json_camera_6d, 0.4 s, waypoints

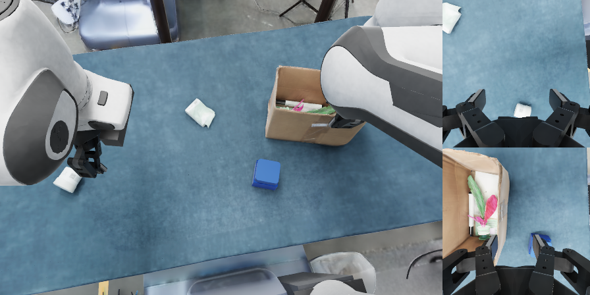R 236 -78 591, -2 36 93, -4 93 -36, 48. L -221 -3 543, -4 36 93, -7 93 -36, 85. Camera 758, 1 -39 -92
{"right": {"position": [0.236, -0.078, 0.591], "rotation": [0.999, 0.045, 0.004, -0.040, 0.932, -0.361], "gripper": 0.048}, "left": {"position": [-0.221, -0.003, 0.543], "rotation": [0.996, 0.085, 0.013, -0.075, 0.930, -0.361], "gripper": 0.085}}

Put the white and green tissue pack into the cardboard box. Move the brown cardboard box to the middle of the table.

{"right": {"position": [0.248, -0.103, 0.630], "rotation": [0.993, 0.112, -0.039, -0.119, 0.914, -0.388], "gripper": 0.048}, "left": {"position": [-0.143, -0.069, 0.661], "rotation": [0.932, 0.339, -0.130, -0.363, 0.858, -0.363], "gripper": 0.085}}
